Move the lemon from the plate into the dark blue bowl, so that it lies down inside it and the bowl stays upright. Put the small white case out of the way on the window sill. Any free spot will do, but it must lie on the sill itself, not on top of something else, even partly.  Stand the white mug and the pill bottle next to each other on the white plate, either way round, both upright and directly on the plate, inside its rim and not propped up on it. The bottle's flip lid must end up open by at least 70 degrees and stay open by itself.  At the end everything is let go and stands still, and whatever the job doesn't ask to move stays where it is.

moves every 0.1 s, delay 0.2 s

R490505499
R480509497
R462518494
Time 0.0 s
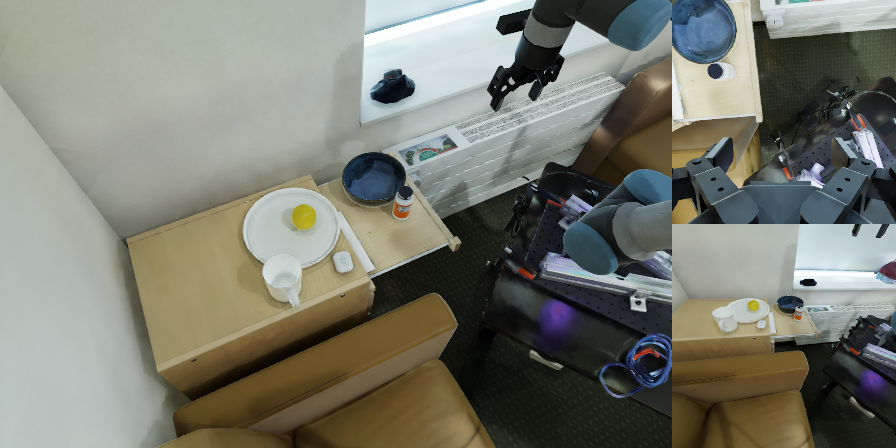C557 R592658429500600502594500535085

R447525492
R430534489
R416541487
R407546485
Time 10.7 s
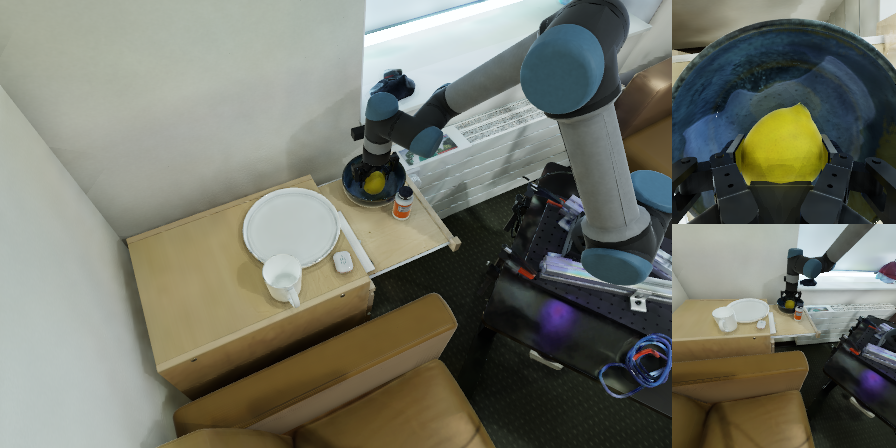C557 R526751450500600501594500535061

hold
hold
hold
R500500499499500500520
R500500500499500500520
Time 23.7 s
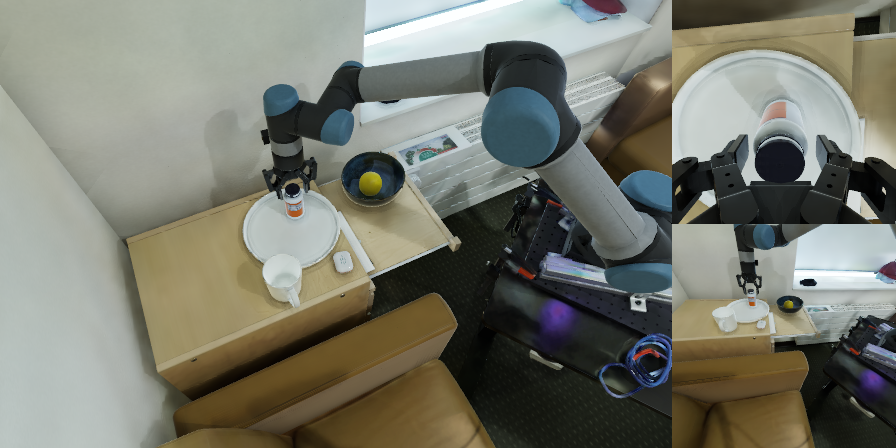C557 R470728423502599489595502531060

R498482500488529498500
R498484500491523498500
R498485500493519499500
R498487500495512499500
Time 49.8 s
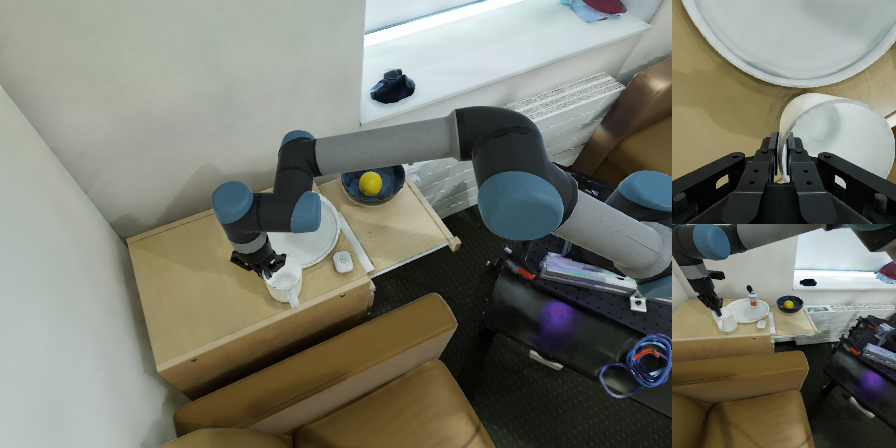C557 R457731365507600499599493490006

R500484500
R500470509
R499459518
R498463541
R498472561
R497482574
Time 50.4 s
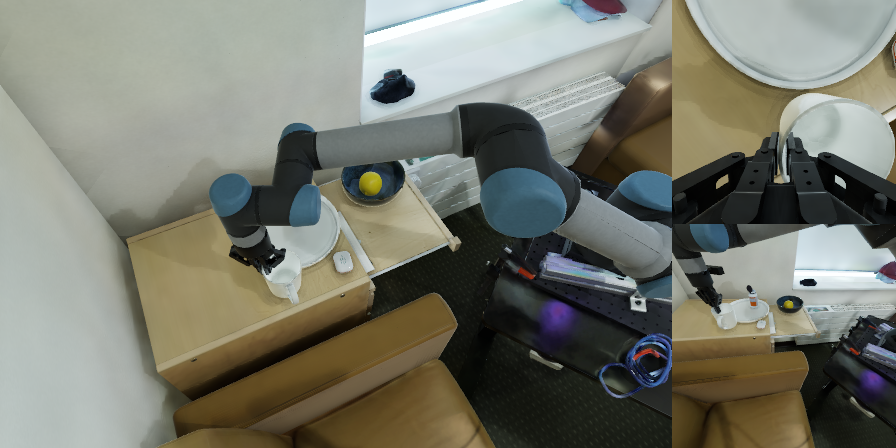C557 R457726367508600499599492490006

R497490581
R497496578
R498499572
R498507558
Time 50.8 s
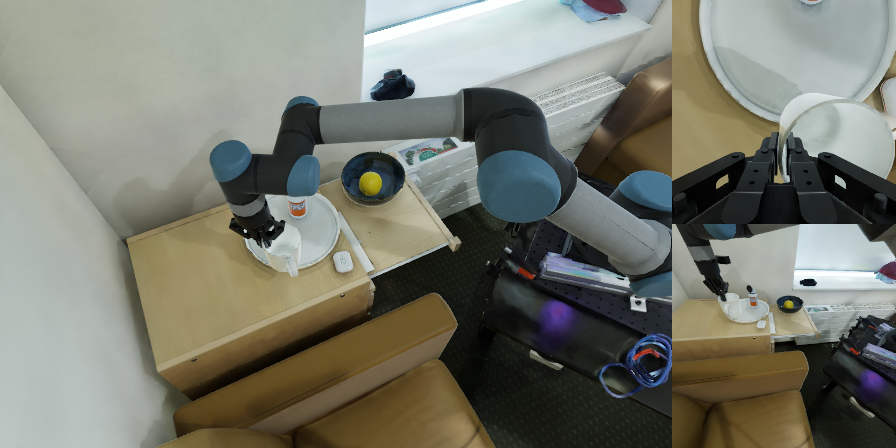C557 R457721382508600499599492490006

R499515544
R500518529
R500519517
R500516509
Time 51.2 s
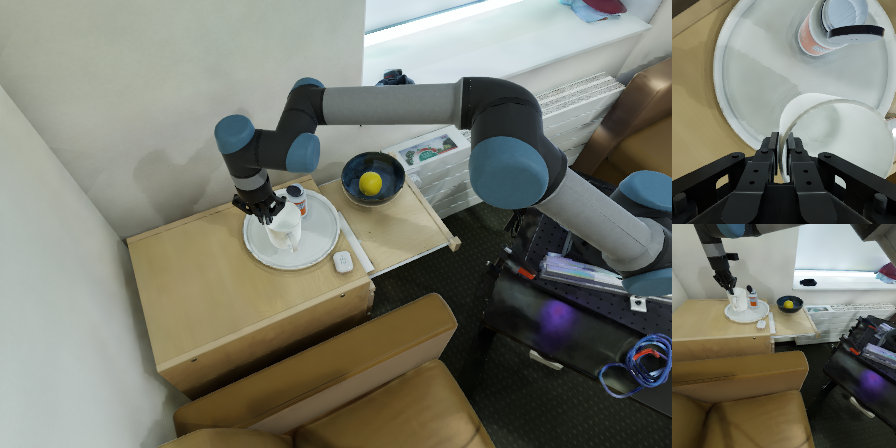C557 R456721397507600499599493490006

R501513504
R501510502
R501508501
R501507501
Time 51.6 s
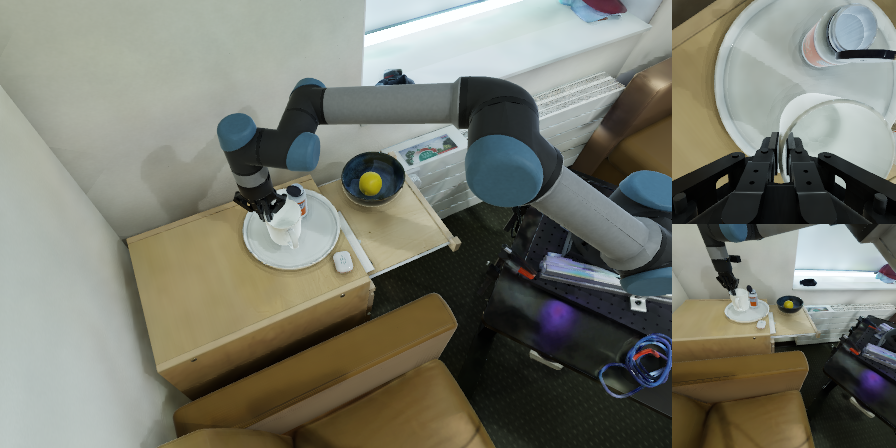C557 R456723400507600499599493490006

R501507501
R501506501
R501505500
R501503500
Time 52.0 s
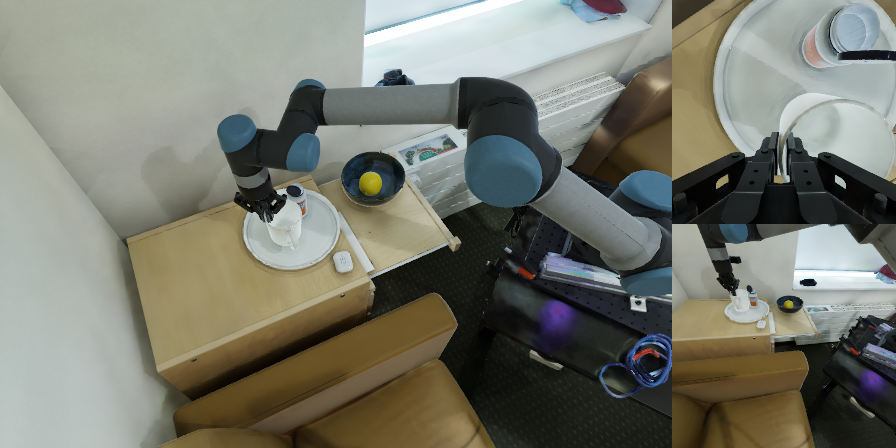C557 R456724400507600499599493490006

hold
hold
hold
hold
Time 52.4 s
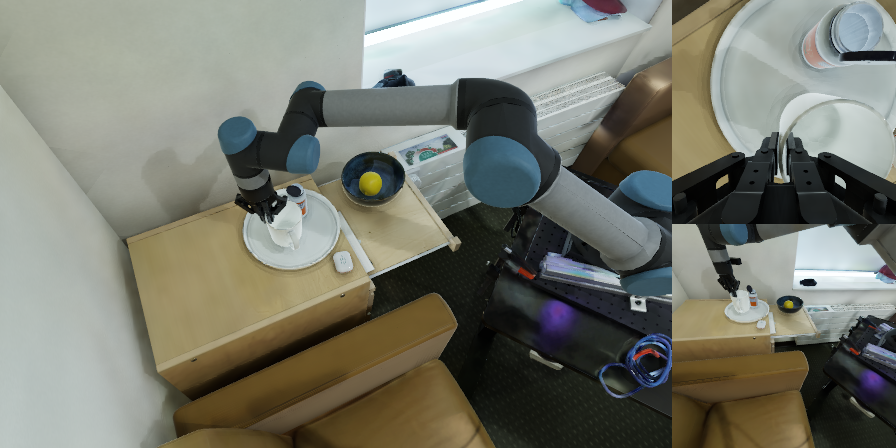C557 R456726401507600499599492490006

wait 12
R500504500
R500510500
R500514500
R500516500
R500515500
R500513500
R501510500
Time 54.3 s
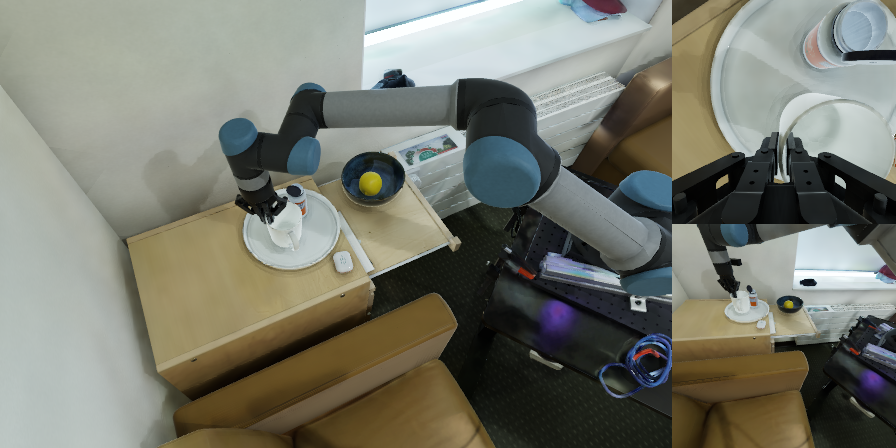C557 R456727401507600499599493490006

R501509500
R501508500
R501508500
R501507500
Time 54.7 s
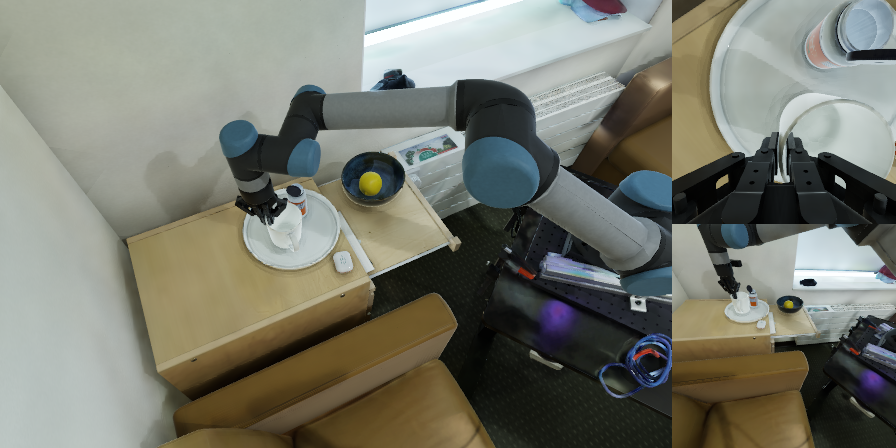C557 R456728401507600499599493490006

R501505500
R501503500
hold
hold
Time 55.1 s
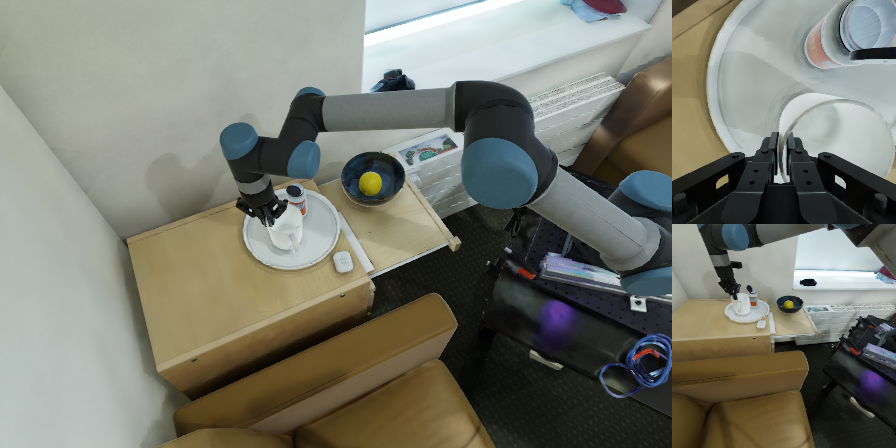C557 R456730401507600499599493490006

hold
hold
R500499500500500500532
R500499500500500500532
R500499500500500500532
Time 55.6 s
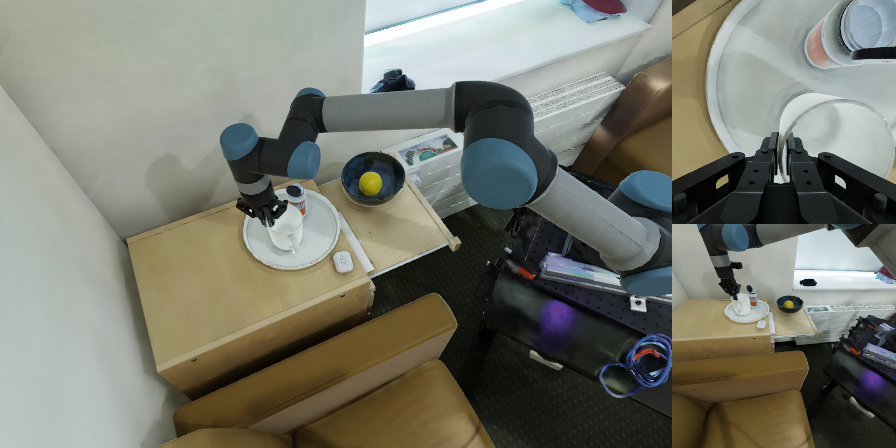C557 R456730401507600499599493490006

R500499500500500500532
R500491500500500500526
R500483500500499500511
R500465500
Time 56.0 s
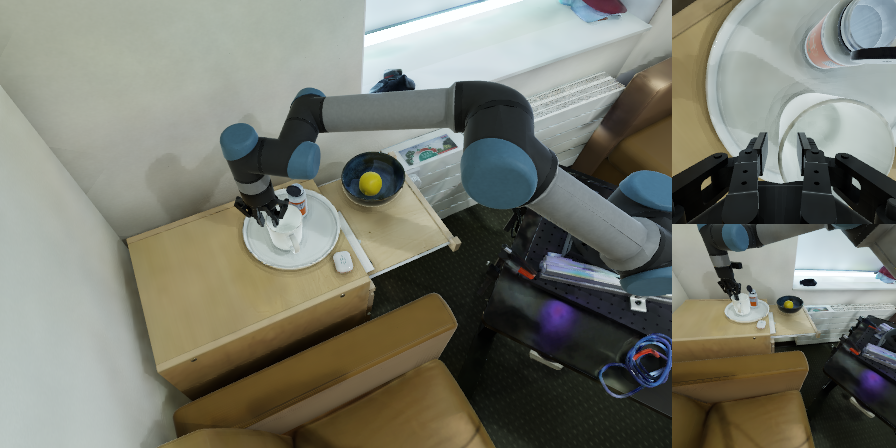C557 R456730401507600499599493490033

R500448500
R519444492500495502500
R539445484500492503500
R564459474500487504500
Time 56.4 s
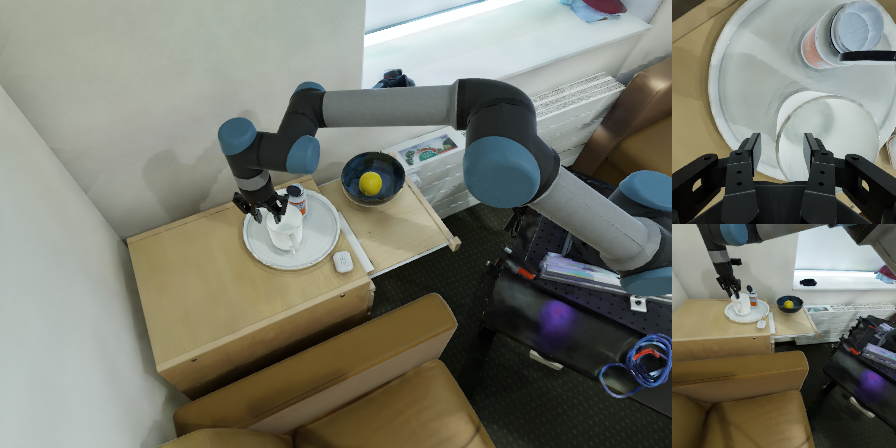C557 R457724400508600499599492491038

R582473466500483504500
R592484462500481505500
R597492460500480505500
R593497461500481505500
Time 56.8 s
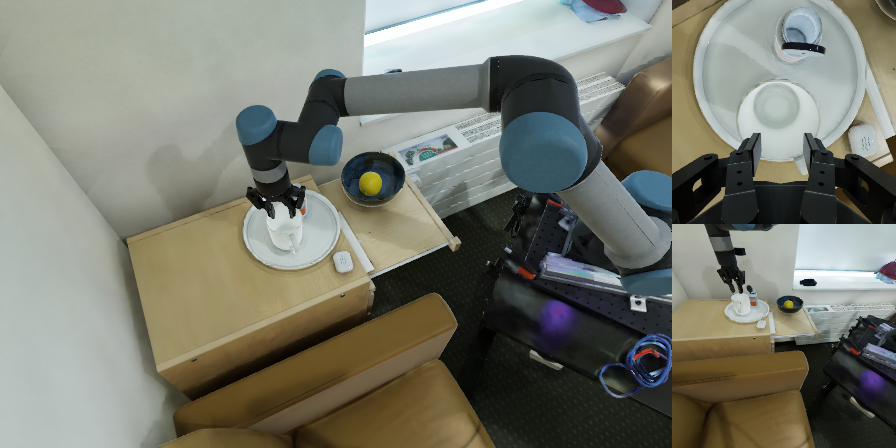C557 R469715396506600500600494500038

R587501463500482505500
R570513470500486504500
R555524476500489503500
R536530484500492502500
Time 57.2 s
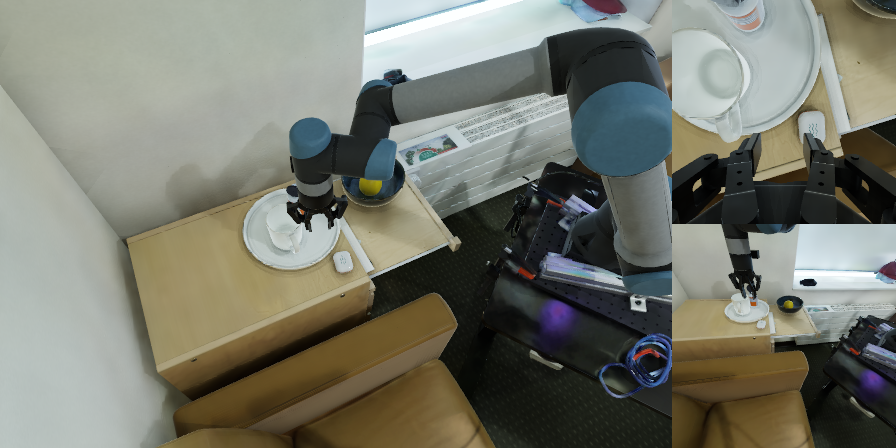C557 R492714387502600500599498515038

R521533490500495502500
R511528494500497501500
R505523496
R502516497
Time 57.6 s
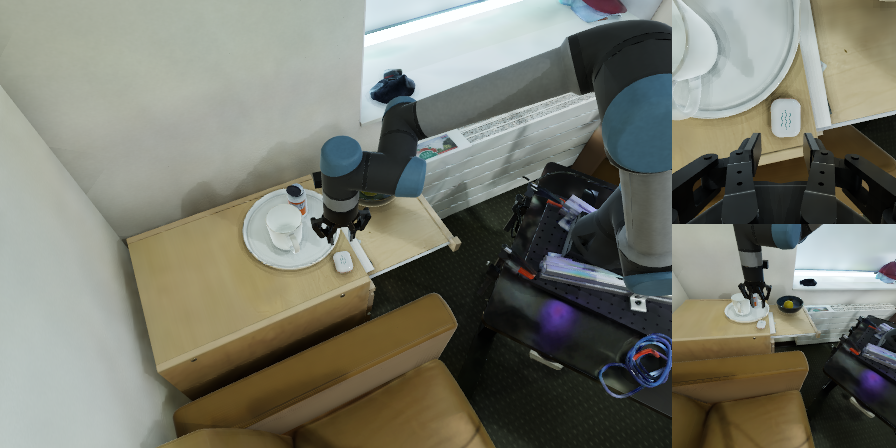C557 R502721383501600500598499522038

R500510497
R500505498
R499503498
R500501498
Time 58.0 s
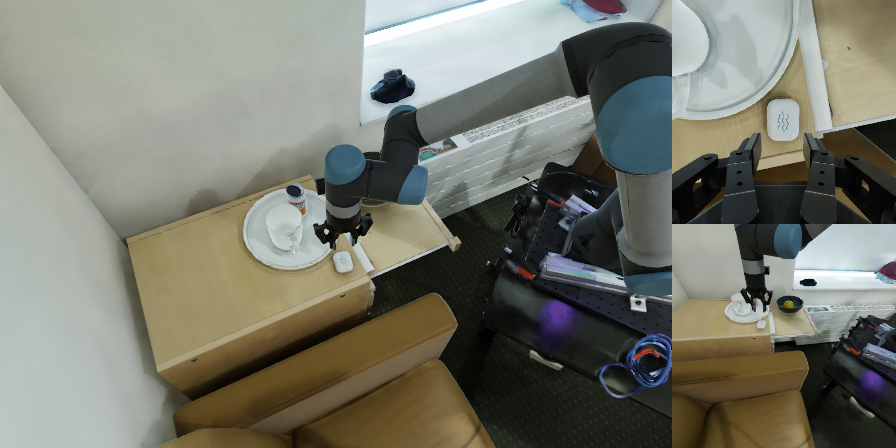C557 R503725382500600500597500523038

R500501498
hold
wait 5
R500506500500500500528
R500513500500500500528
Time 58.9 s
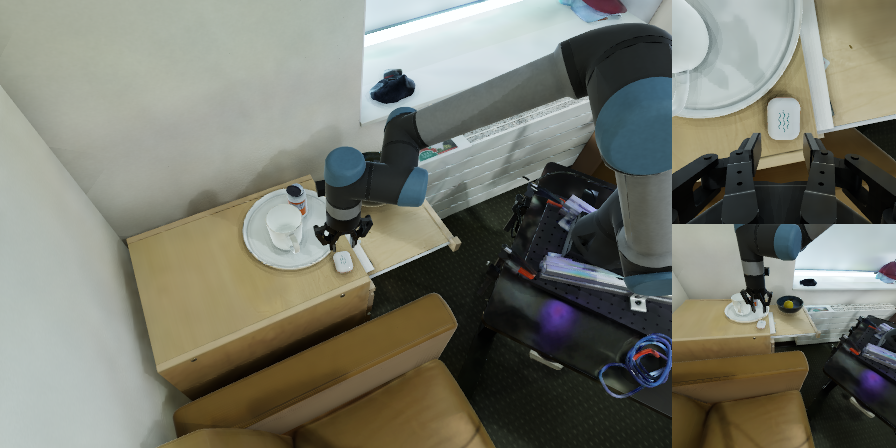C557 R503726382500600500597500523038

R500527500500500500528
R501538500500500500528
R501545500500500500520
R501548500500500500505
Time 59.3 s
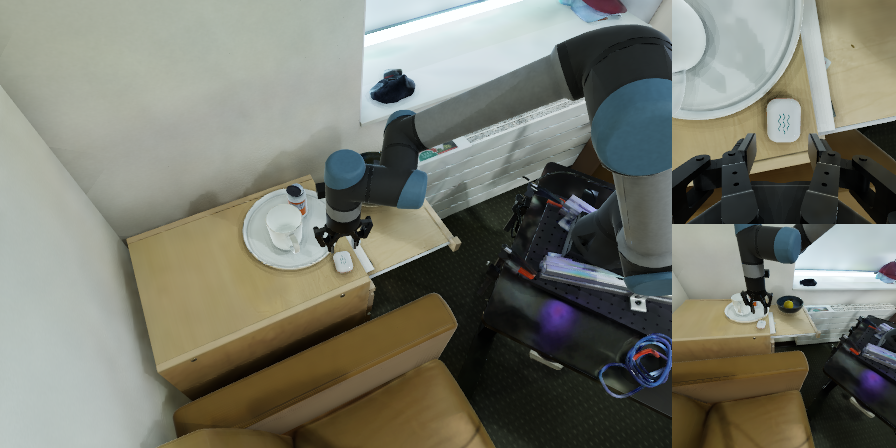C557 R503729382500600500597500523054

R501545500
R501540500
R501531500
R501524500
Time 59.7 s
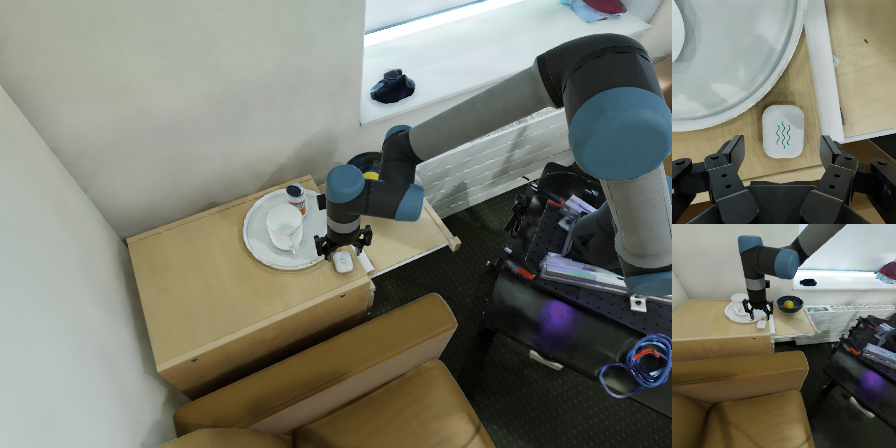C557 R503740382500600500597500523066

R500515500
R500509500
R500505500
R500503500
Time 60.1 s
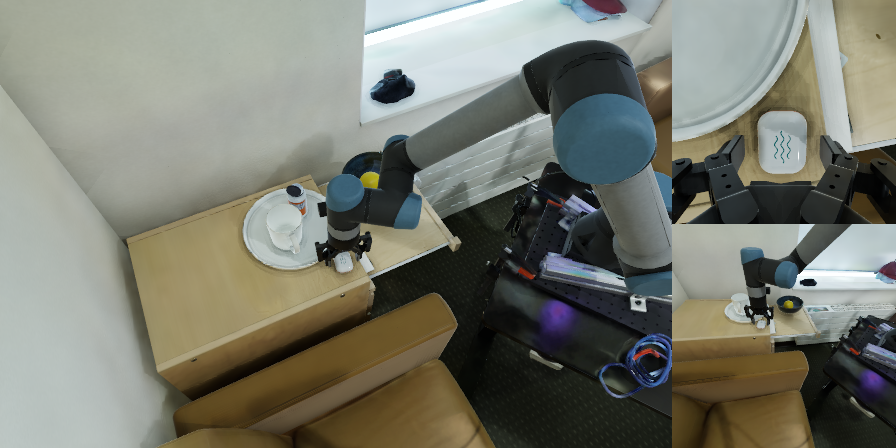C557 R503746382500600500597500523066

hold
hold
hold
hold
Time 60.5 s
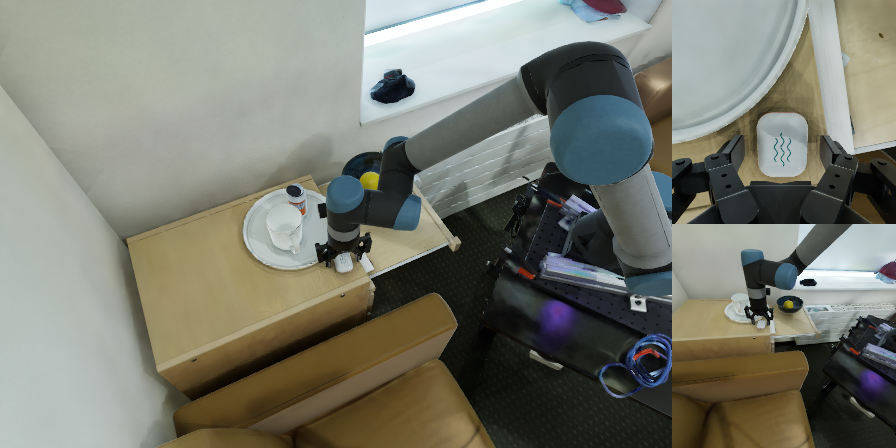C557 R503747382500600500597500523066

hold
R500499500500500500460
R500499500500501500460
R500499500500501500460
hold
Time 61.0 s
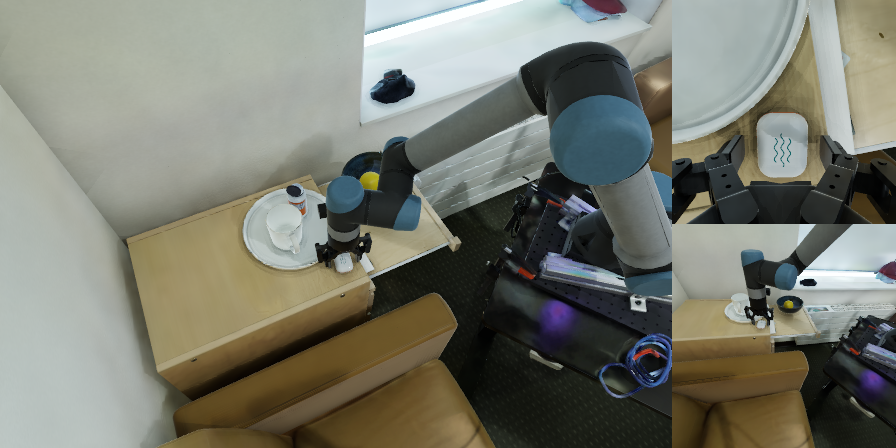C557 R503747382500600500597500523066

R500499500500500500460
R500499500500500500460
R500499500500500500460
R500499500500500500460
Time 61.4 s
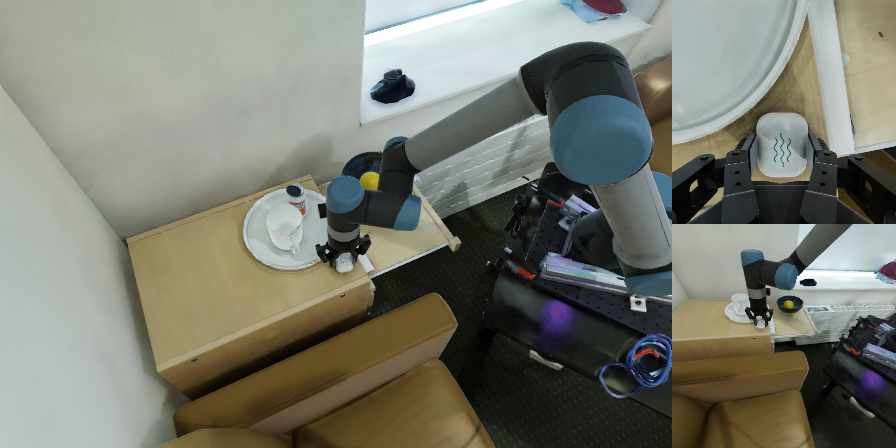C557 R503747382500600500597500523042

R500491500500500500460
R500483500
R499465500
R499450500
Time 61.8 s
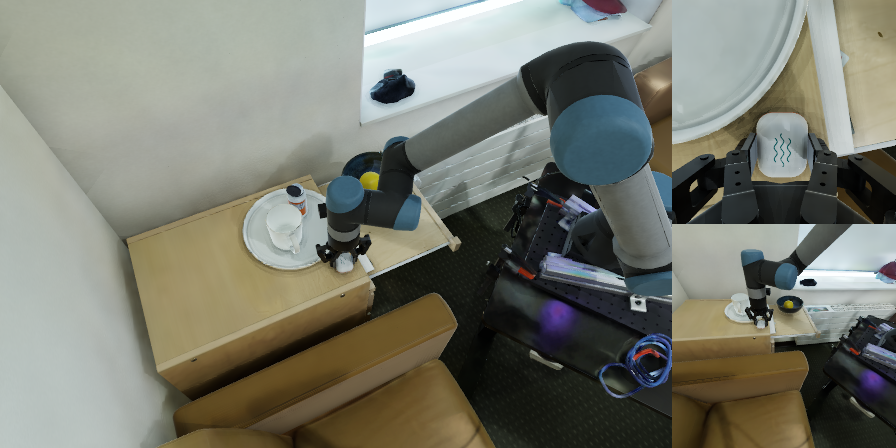C557 R504747382501600500597499523042

R502431506
R505417512
R517429536
R529445559
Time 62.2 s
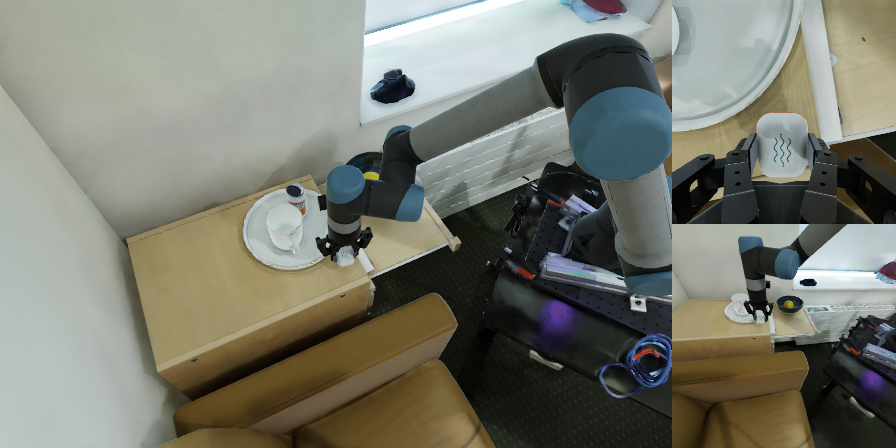C557 R504737382501600500597499523042

R540465578
R547481591
R552490597
R554495600
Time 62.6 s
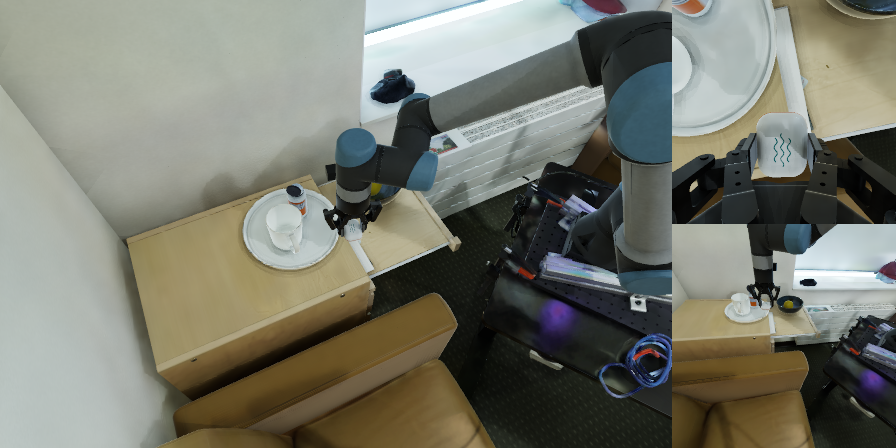C557 R510722393501600500597499523042

R554497601
R555498601
R555499602
R555499602
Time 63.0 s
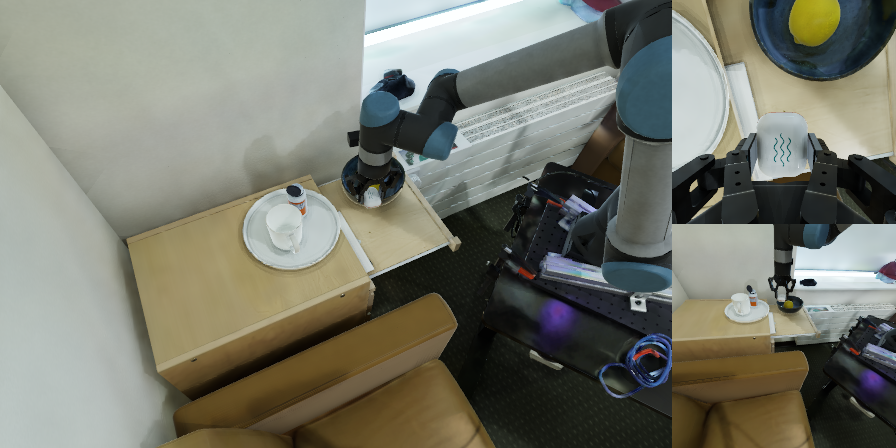C557 R523721417501600500597499523042

R555499602
R555499602
R554499603
R554499603
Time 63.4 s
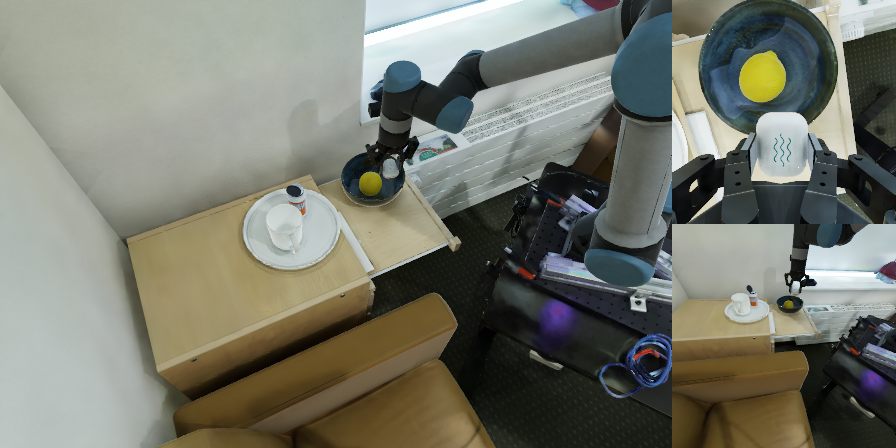C557 R536721441501600500597499523042

R553499604
R552499605
R551500606
R550500606
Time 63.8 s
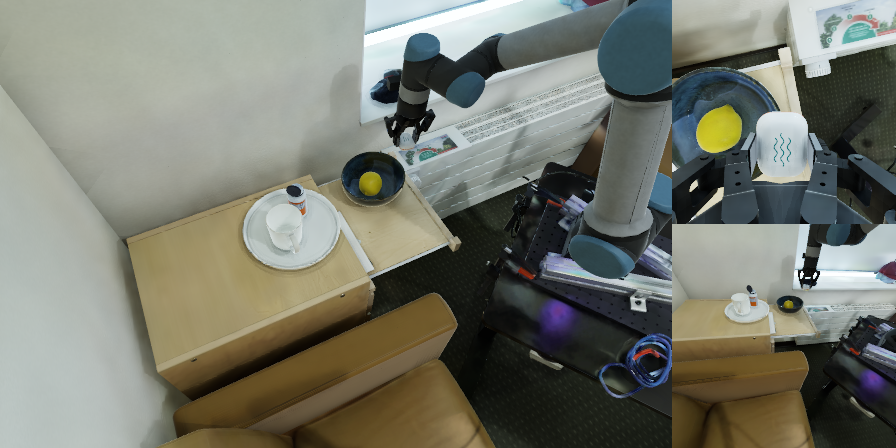C557 R548721465500600500597500523042

R549500607
R548500607
R547500608
R546501608
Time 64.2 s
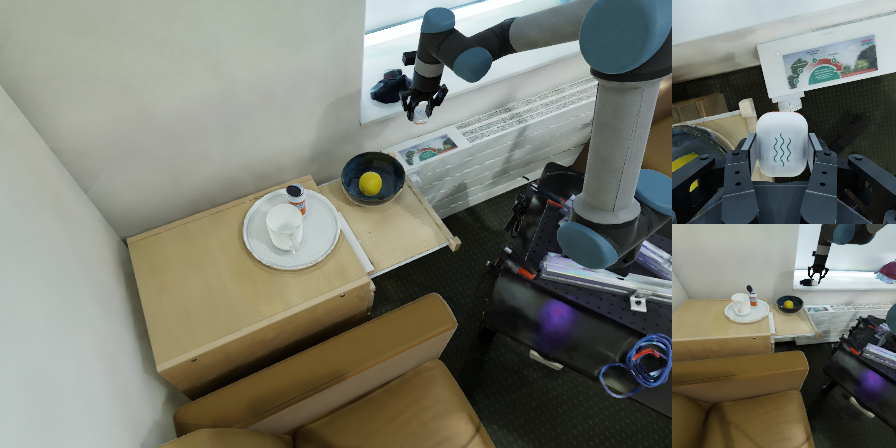C557 R560720490500600500597500523042

R546501609
R545501609
R544502606
R543502604
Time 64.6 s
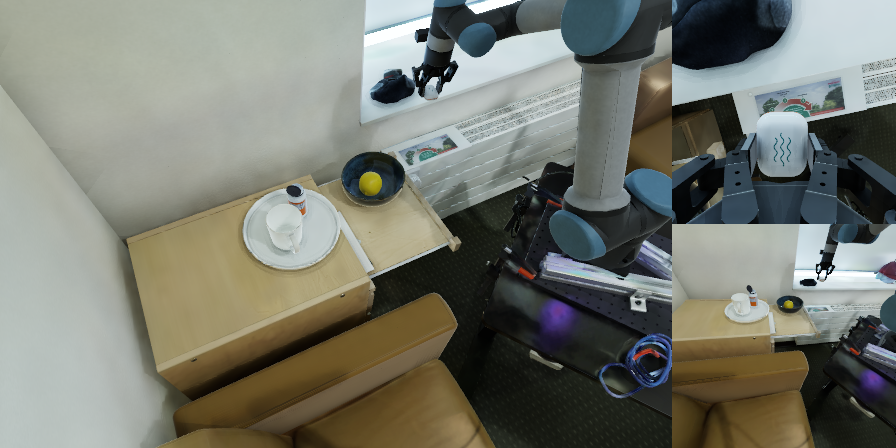C557 R570720516500600500597500523042

R540508595
R537514587
R528527566
R521537547
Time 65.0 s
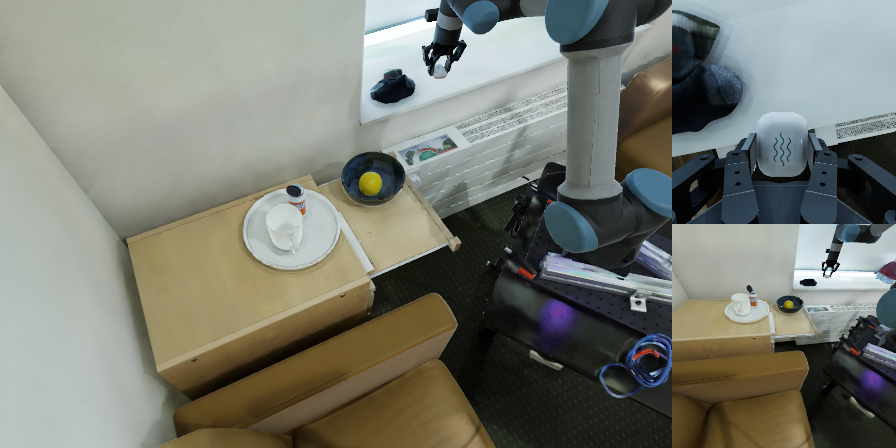C557 R580721540500600500597500523042

R514541529
R508542517
R505536510
R503531506
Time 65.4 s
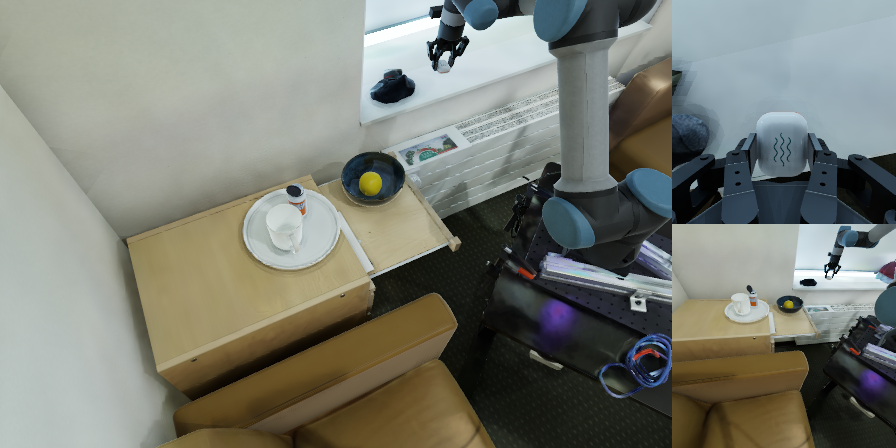C557 R585728553500600500597500523042

R503525505
R503521503
R503515502
R502511502
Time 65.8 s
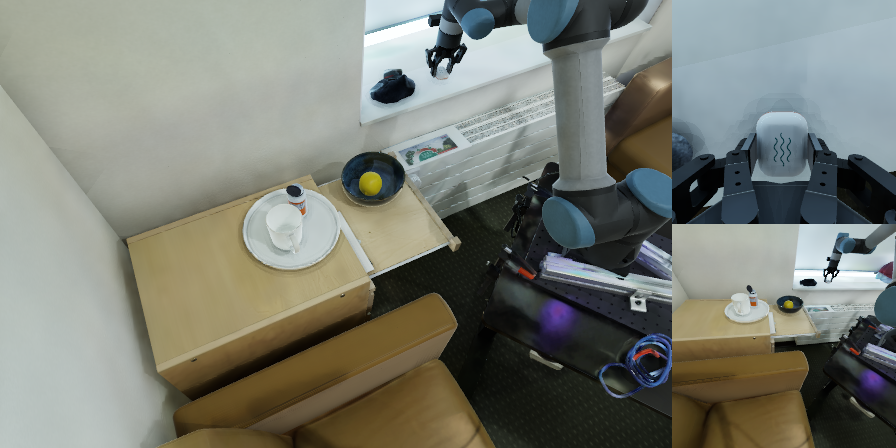C557 R586736554500600500597500523042

R502507502
R502505501
R502504501
R502503501
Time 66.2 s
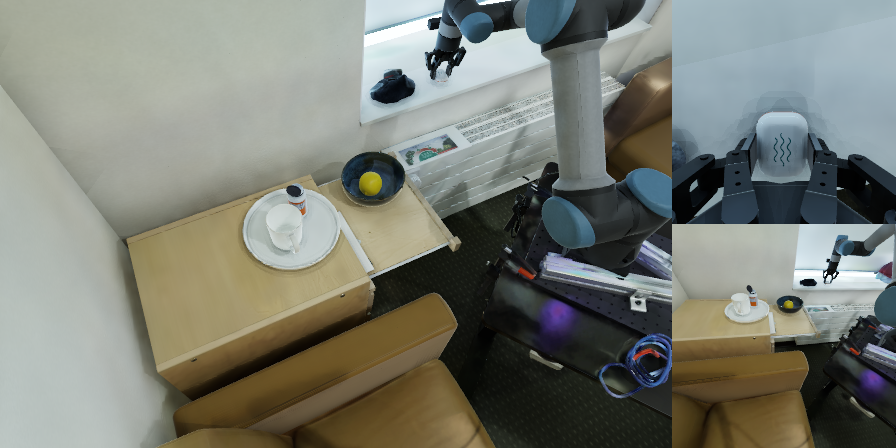C557 R586738554500600500597500523042

R502503501
R502502501
R502501501
hold
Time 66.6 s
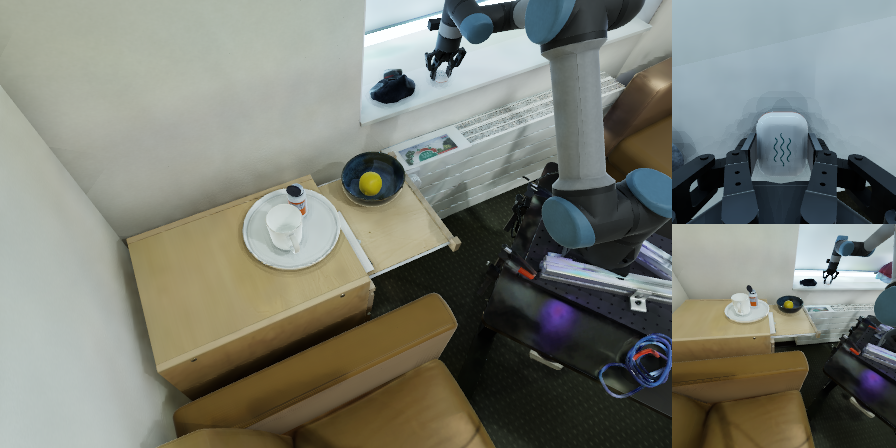C557 R586739555500600500597500523042

hold
hold
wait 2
R499499500500500500530
R499499500500500500530
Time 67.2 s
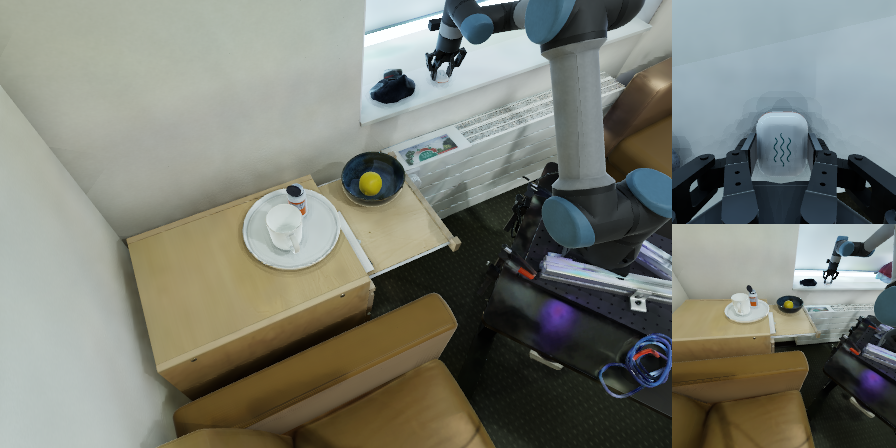C557 R587739555500600500597500523042

R499499500500500500530
R499499500500500500530
R499491500500500500530
R499483500500499500515
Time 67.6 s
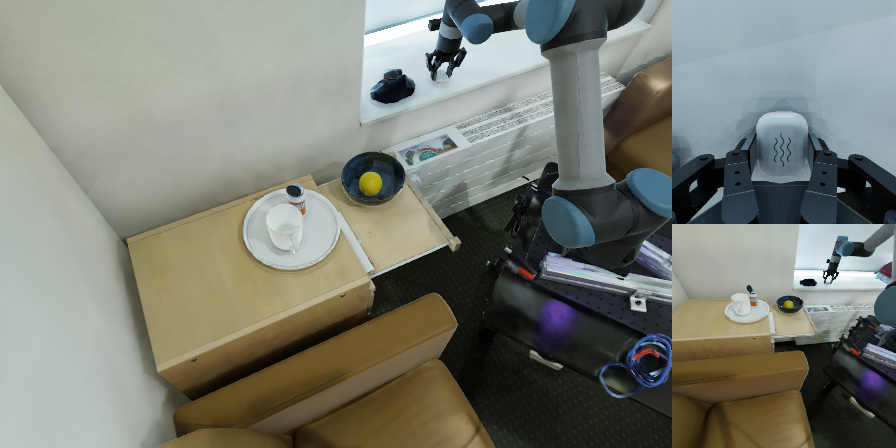C557 R587739555500600500597500523050

R500466498
R501450497
R506439487
R510433477
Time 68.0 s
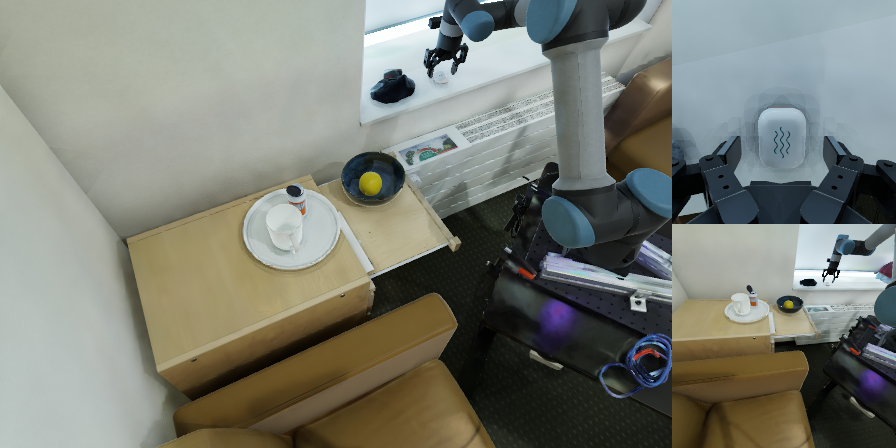C557 R587736554500600499597500523072

R515437469
R518444463
R518454463
R517462466
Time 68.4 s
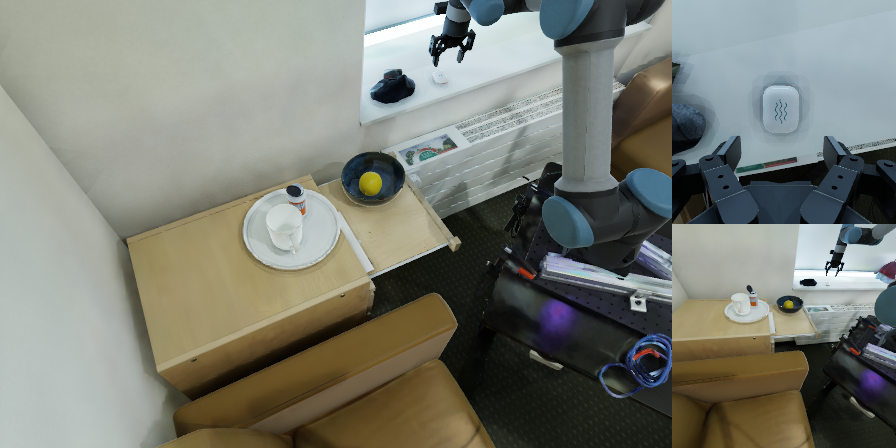C557 R588721550500600500597500524072

R513471472
R511477478
R507485486
R505490491
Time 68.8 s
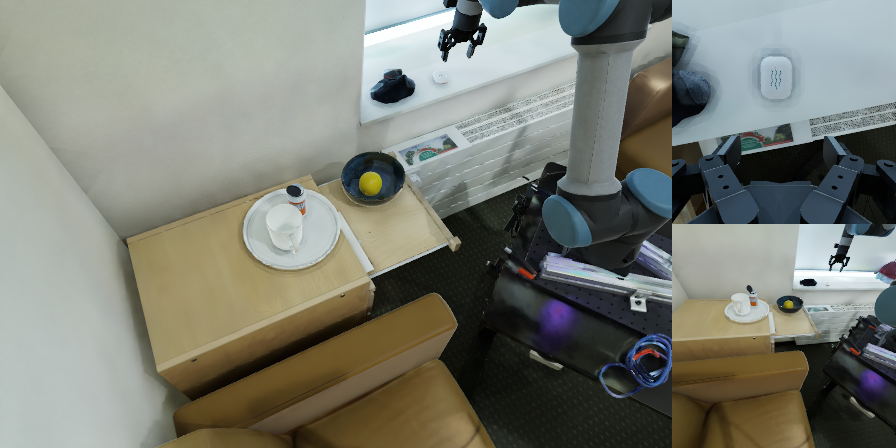C557 R592712542500600500597500524072

R503494495
R502497498
R502498499
R501498499
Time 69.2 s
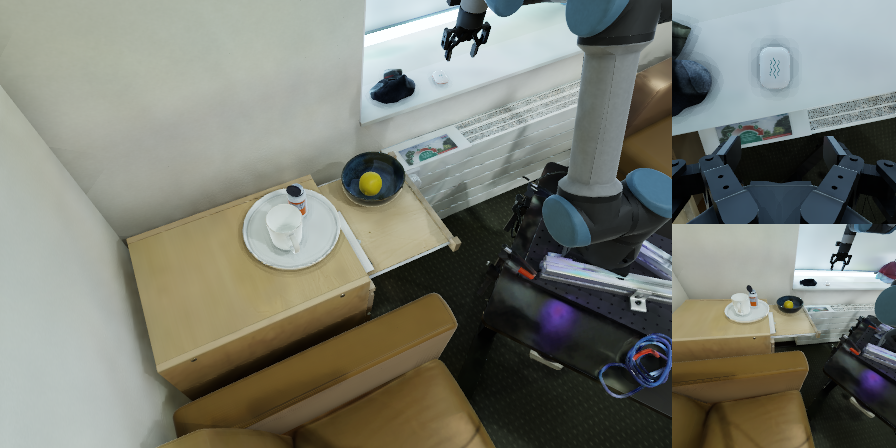C557 R593709539500600500597500524072

R501498499
hold
hold
hold
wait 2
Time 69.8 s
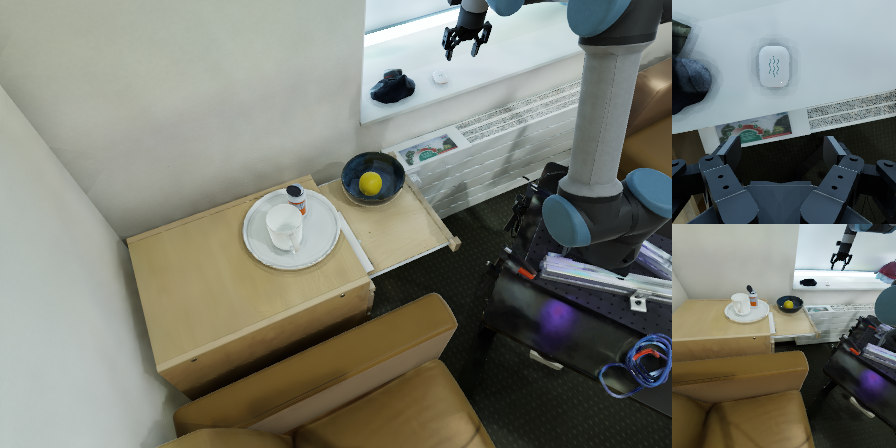C557 R594709539500600500597500524072

hold
hold
hold
hold
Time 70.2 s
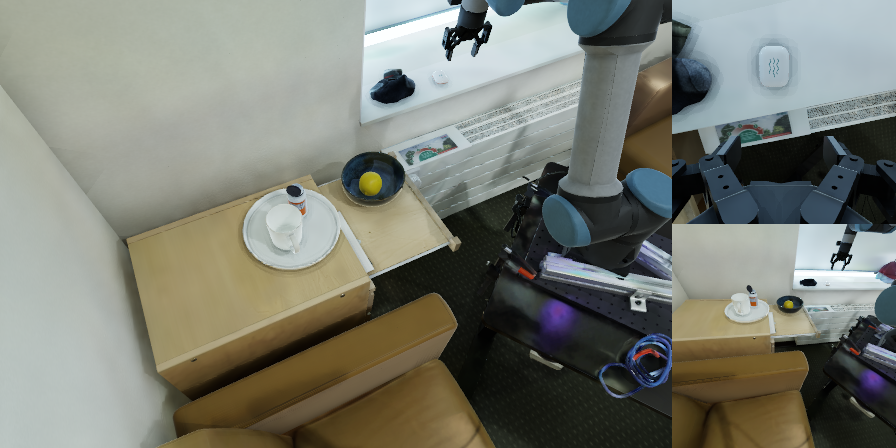C557 R594709539500600500597500524072

hold
hold
hold
hold
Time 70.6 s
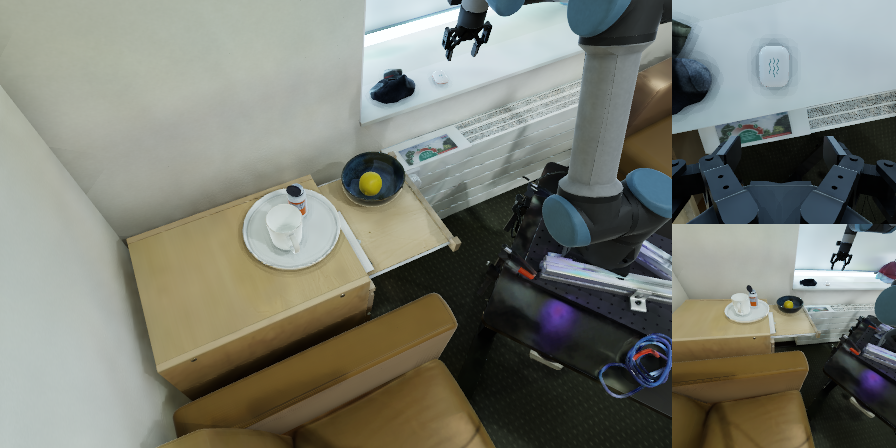C557 R594709539500600500597500524072

hold
hold
hold
hold
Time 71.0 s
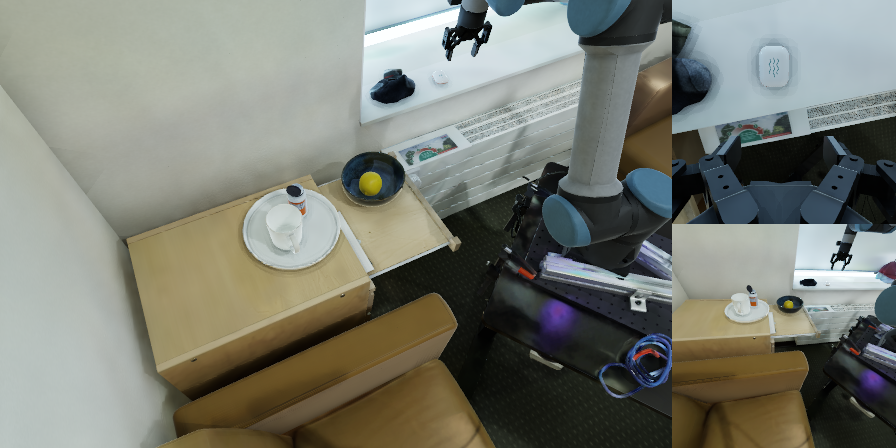C557 R594709539500600500597500524072

done
